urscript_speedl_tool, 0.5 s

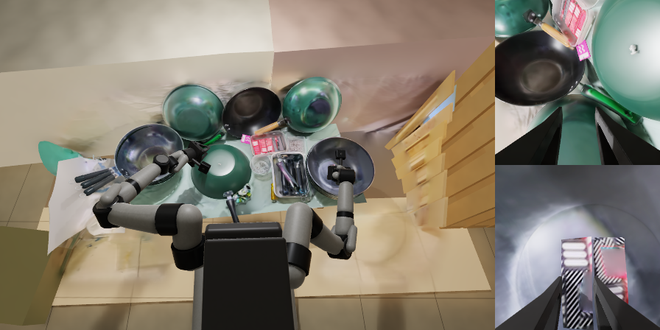R 439 1237 598, 4 86 51, 100 -1 -7, 29. L -176 1093 633, 59 58 56, -42 82 -40, 32. Camera 1313, 1 89 46, 100 -1 0

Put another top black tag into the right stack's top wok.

speedl(in_tool([0.000, 0.001, 0.001, 0.00, 0.00, 0.00]), a=5) # right
rq_move(97) # right
speedl(in_tool([0.000, 0.000, 0.000, 0.00, 0.00, 0.00]), a=5) # left
rq_move(165) # left
